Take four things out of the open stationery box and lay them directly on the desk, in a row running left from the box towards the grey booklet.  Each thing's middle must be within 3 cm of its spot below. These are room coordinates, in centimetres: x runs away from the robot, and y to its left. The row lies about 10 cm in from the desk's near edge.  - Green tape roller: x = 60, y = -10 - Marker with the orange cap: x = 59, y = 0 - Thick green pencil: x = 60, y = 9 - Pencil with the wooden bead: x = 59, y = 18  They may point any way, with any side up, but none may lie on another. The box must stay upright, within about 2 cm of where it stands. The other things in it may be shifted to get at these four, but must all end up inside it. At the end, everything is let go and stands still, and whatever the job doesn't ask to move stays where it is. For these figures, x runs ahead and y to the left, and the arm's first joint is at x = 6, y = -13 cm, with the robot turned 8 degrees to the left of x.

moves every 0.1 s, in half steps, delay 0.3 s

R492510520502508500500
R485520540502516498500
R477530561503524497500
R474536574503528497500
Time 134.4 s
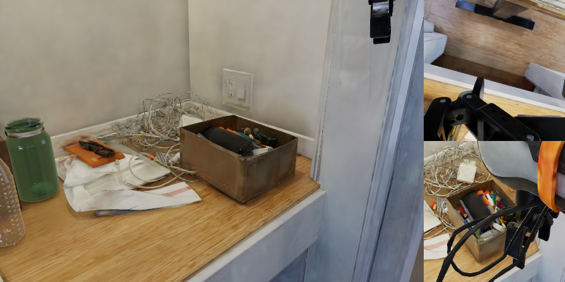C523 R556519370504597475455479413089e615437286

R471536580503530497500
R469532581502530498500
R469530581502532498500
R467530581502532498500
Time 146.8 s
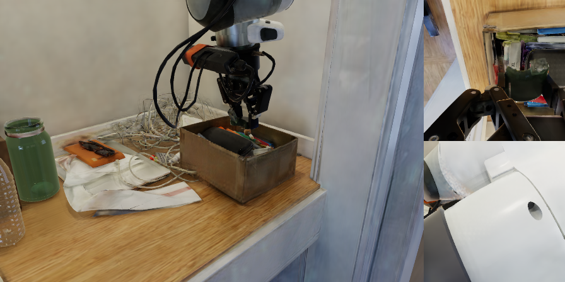C523 R517568428512599509438500578046e555446328

R464504432506502492490
R462506433507502494490
R465518436505502495490
R468528440505502495490
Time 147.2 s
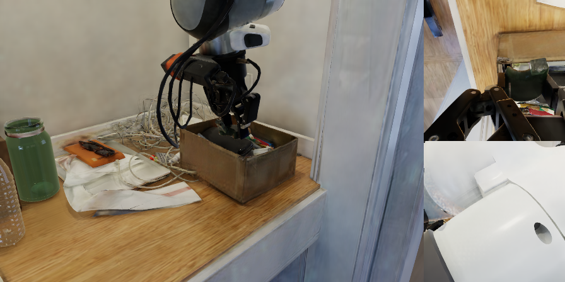C523 R511569417517598512438501578046e555444323

R474542450505502495490
R479554460
R484570475
R489580486
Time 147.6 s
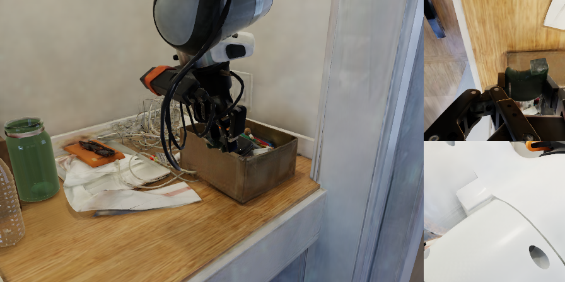C523 R505573406520597515438501578046e553444319

R490588494
R489592496
R487594499
R488590501
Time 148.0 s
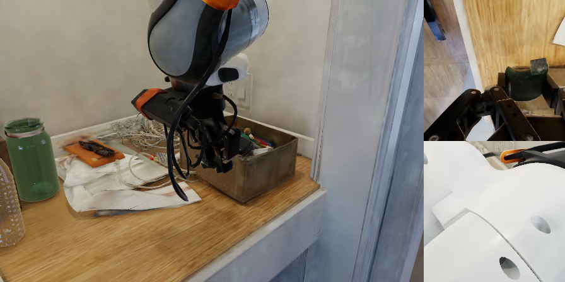C523 R504581403520597516437500578046e549446318

R491570504
R491562506
R490554509
R490550509
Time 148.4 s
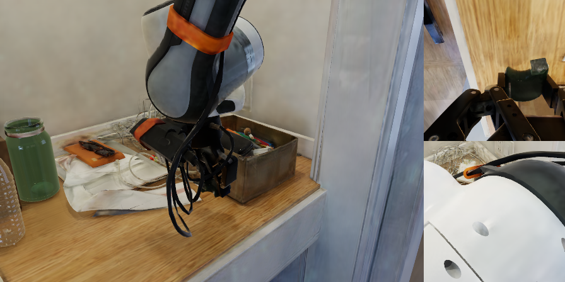C523 R503593401521596517437500578046e542451319

R490546510
R491538512
R489534513
R489532513
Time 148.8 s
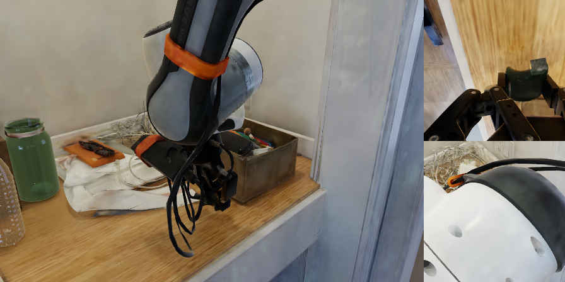C523 R503599400521596517437500578046e539454321

R488532511
R490534510
R490534510
R491530512
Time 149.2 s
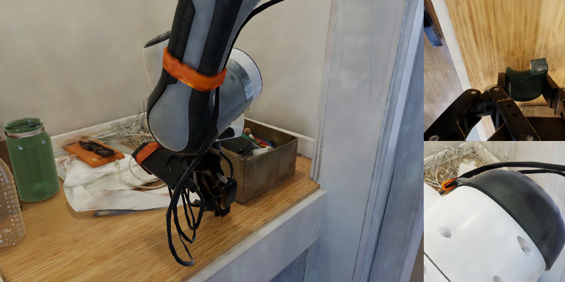C523 R503601400521596517437500578046e537456321

R491524512
R491520512
R490516510
R490516510
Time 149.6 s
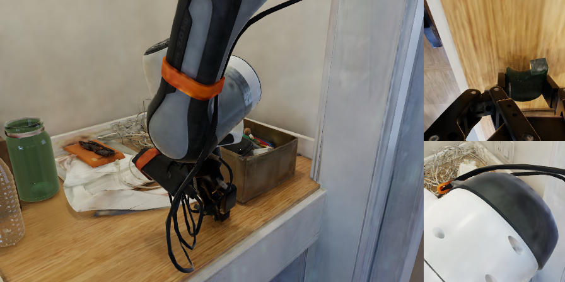C523 R503604400521596517438500578046e536457322

R494514510
R495510507
R499506504
hold
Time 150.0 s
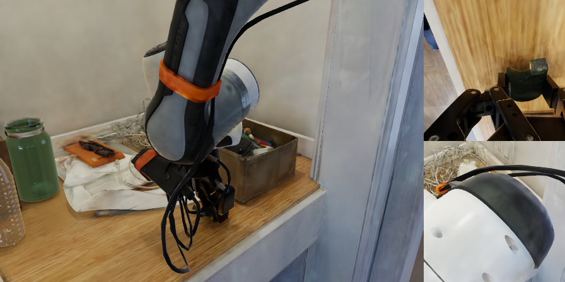C523 R502605401521597516439500579046e535458323

hold
R501496496
R501496496
R503496495
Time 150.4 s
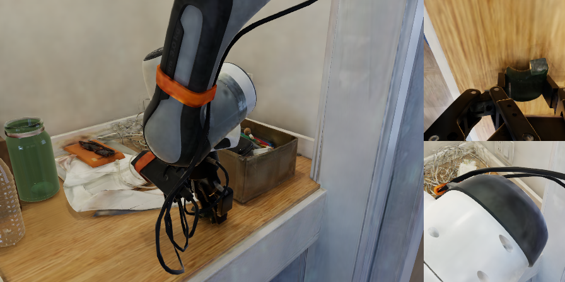C523 R502606402521597516438500579046e534460324

R503496495
R503496495
R503496495
R503496495
R503496495
R503496495
R501496496
R501496496
R501496496
R502496498
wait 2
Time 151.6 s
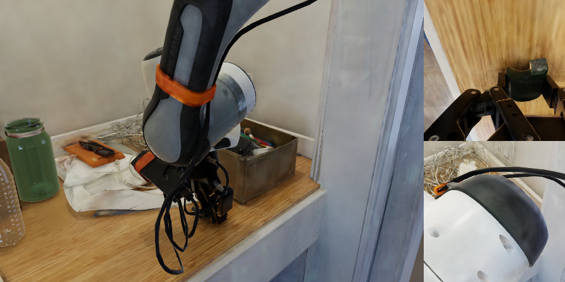C523 R502606402521597516438500579046e534459324

hold
hold
R500492500500498500514
R500484502500498500508
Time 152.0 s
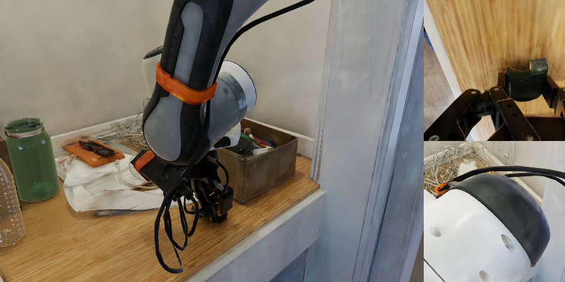C523 R502606402521597515439500579046e535459324

R502436508498492500508
R506392515496488501500
R513362530491474504500
R519348539485462507500
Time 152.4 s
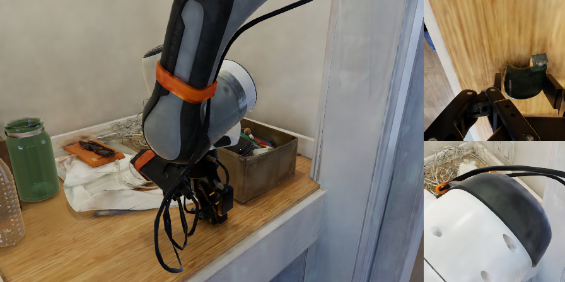C523 R502604401520597515438501578054e537457323

R527352547482454510500
R533360554482450510500
R536390566483452508500
R531414573485454507500
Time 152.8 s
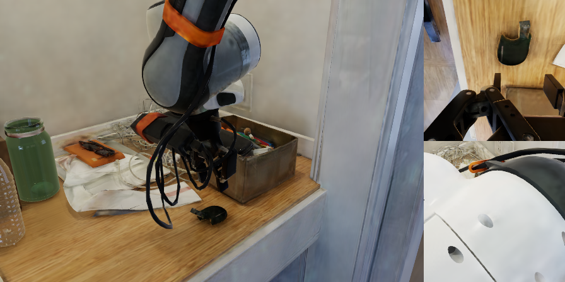C523 R502584406515598512426504567054e547449322

R526450578487460505500
R521478581489466505500
R517500584490472502500
R516512589490474502500
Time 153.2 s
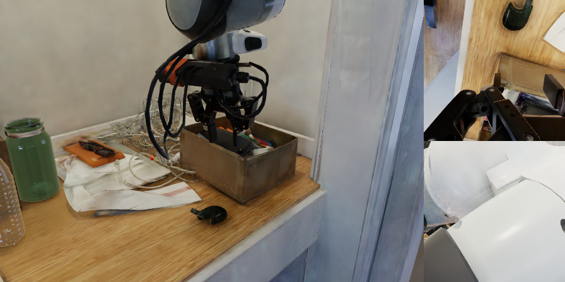C523 R509568415508600506412504548054e558443325

R516522595490474502500
R514526599490474500500
R515526601492476500500
R515526601492476500500
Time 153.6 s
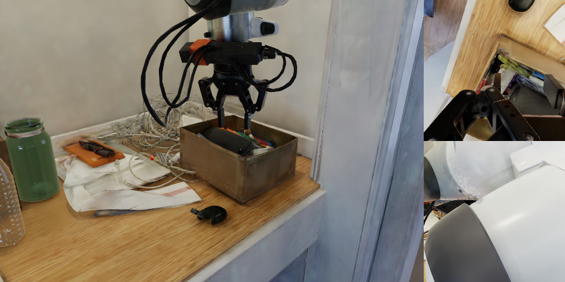C523 R513566425504600500405504532054e559445330

R515526601492476502500
R515528601490476502500
R517528603490476502500
R518528605490476502500
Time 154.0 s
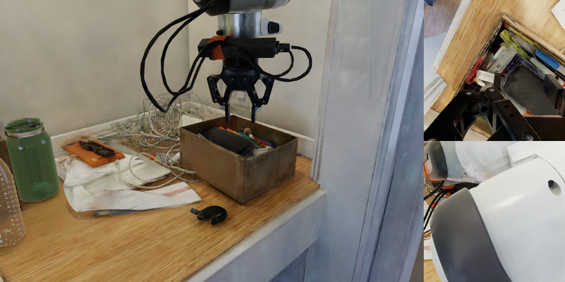C523 R517567437502600496402503520054e558450338

R516528599492476502500
R513530591492478502500
R508530580494482501500
R502530561496488499500
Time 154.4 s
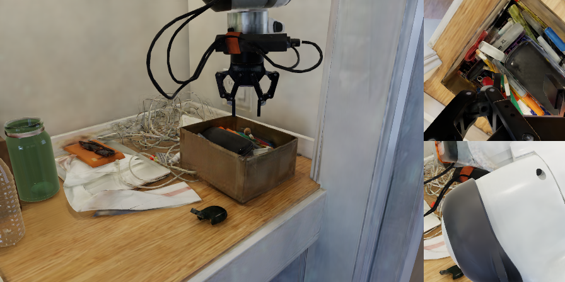C523 R521567446501600492400502509054e557455345

R500528553496492499500
R499528548496492499500
R500526547496494501500
R502526547498494500500
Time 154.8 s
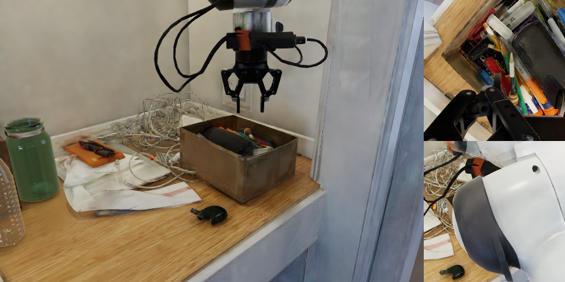C523 R523568453501599489400501500054e557460352

R504526544
R504526542498496500500
R503526540498496500500
R502526536
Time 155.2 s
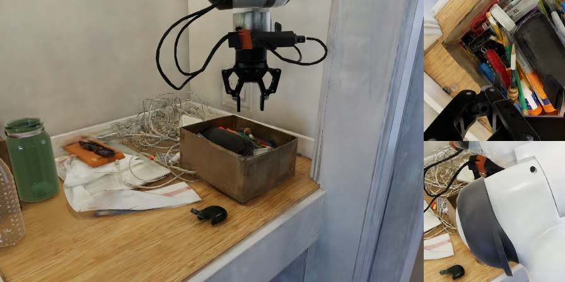C523 R524568457501599487400500496054e557463355

R501526531
R498526525
R497526521
R497526521
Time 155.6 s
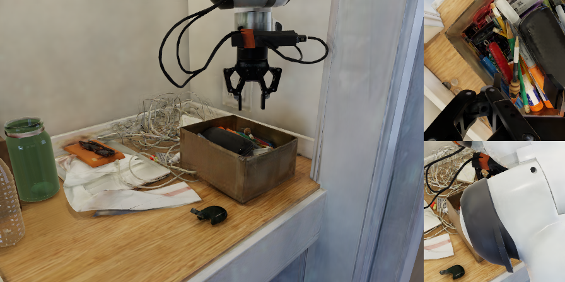C523 R525568459501599487400500494054e557466357

R498526519
R500524518
R499516515
R498506509
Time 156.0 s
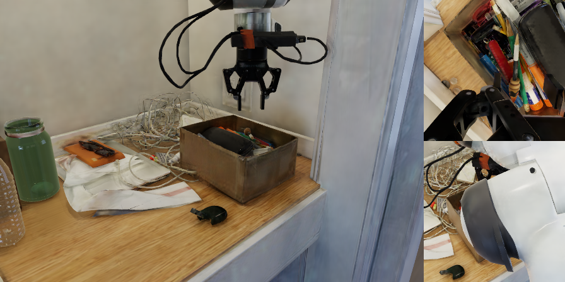C523 R524569460501599487400500494054e557467358

R497498505
R498494498
R499494496
R501496496
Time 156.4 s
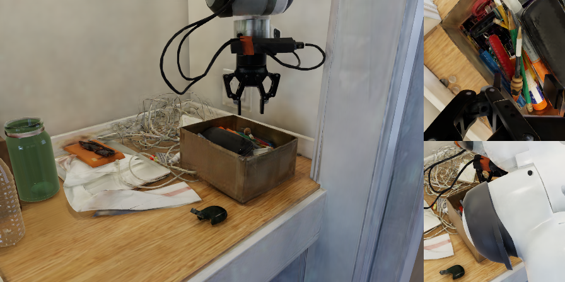C523 R525572463501599487400500494054e557470360

R503498495
R503498495
R503498495
R501498496
R503498495
R503498495
R501498496
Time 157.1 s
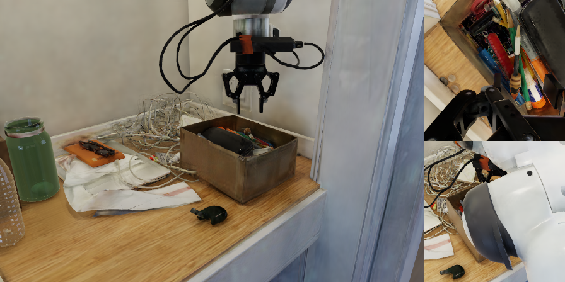C523 R524571463501599487400500495054e556470360

R503498495
R501498496
R501498496
hold
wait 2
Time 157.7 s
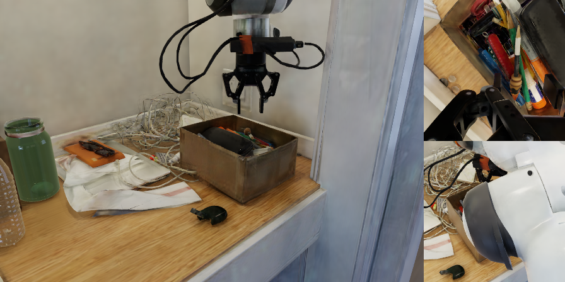C523 R525571462501599486400500495054e557470360

hold
hold
hold
hold
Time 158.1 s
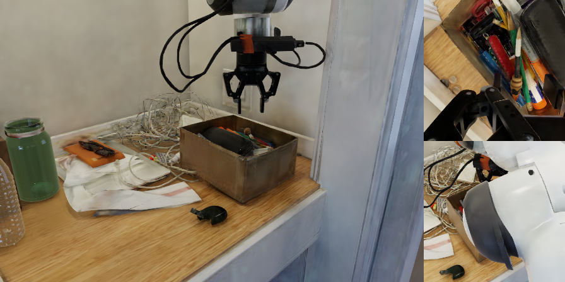C523 R525571462501599486400500495054e557469360

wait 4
R502524502500498500463
R500542502500498500463
R500548502500498500466
R499552506502498500477
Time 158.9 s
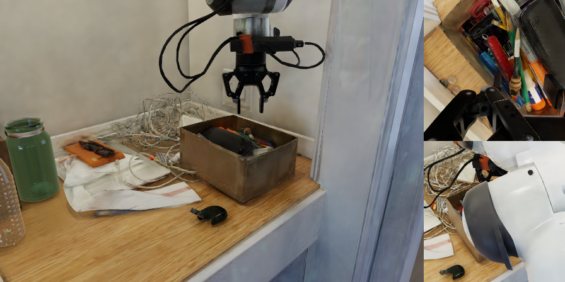C523 R524571462501599486400500495050e557470360

R498552509502498500487
R498548511
R498542511
R498536511
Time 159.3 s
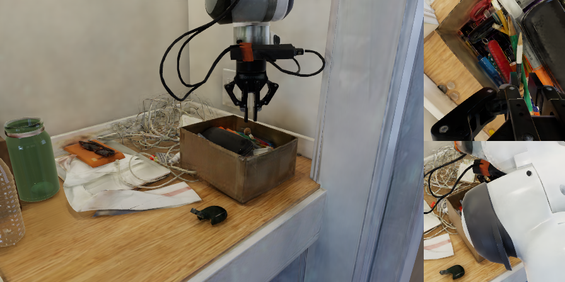C523 R525577460501599485400501495016e556471360

R496532511
R496532509
R496532509
R496530509
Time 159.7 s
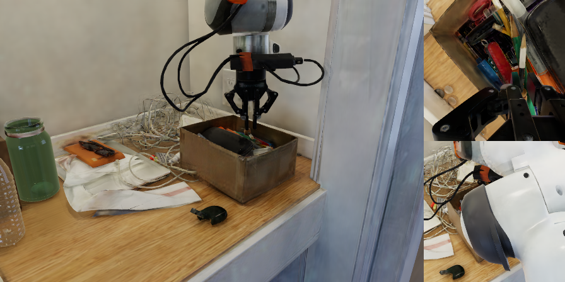C523 R525581460502599485400501495016e555472361

R496524511
R496518511
R496514511
R496514511
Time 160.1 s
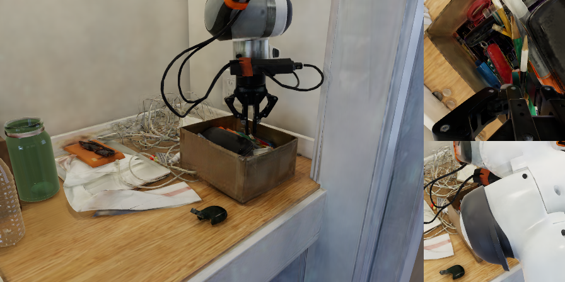C523 R525584460502599485400501495016e555473361

R496514511
R496512511
R498508509
R500504508
